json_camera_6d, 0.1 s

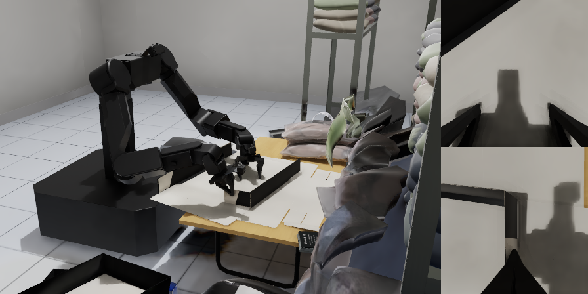R 41 171 1684, 44 85 31, -42 49 -76, 0. L 127 129 1915, 13 94 -31, -98 7 -20, 80. Camera 793, 0 -94 -34
{"right": {"position": [0.041, 0.171, 1.684], "rotation": [0.795, -0.203, -0.572, -0.421, 0.494, -0.761], "gripper": 0.000}, "left": {"position": [0.127, 0.129, 1.915], "rotation": [0.166, -0.334, -0.928, -0.977, 0.072, -0.200], "gripper": 0.080}}

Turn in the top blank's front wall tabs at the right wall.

{"right": {"position": [0.014, 0.160, 1.705], "rotation": [0.779, -0.200, -0.594, -0.438, 0.504, -0.744], "gripper": 0.000}, "left": {"position": [0.124, 0.134, 1.917], "rotation": [0.174, -0.318, -0.932, -0.977, 0.064, -0.204], "gripper": 0.080}}
